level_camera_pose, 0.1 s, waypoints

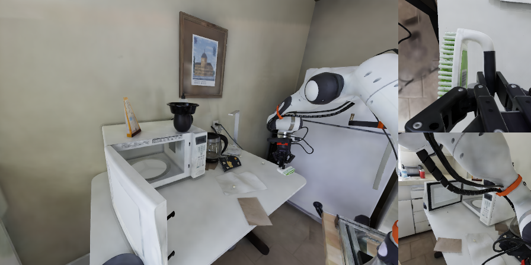R 544 451 808, -11 92 -37, -52 26 81, 18. Camera 553, 1 29 96, 100 -4 0
R636613452489592463448526581018

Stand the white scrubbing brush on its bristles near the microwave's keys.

R636613451489592462447528580000
